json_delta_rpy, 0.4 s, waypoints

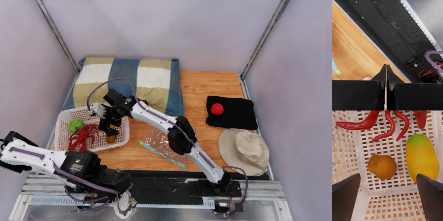R 259 237 116, -12 70 -70, 99 14 -3, 86. L -25 106 201, -10 -38 -92, -72 66 -20, 0. Camera -149 -38 919, 54 -1 -84, 2 -100 2

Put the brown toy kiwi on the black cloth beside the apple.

{"right": {"position": {"x": -13.1, "y": 1.7, "z": -13.9}, "rotation": {"roll": -1.1, "pitch": 0.6, "yaw": 3.3}, "grip": 0.92}, "left": {"position": {"x": 0.0, "y": 0.1, "z": -0.1}}}
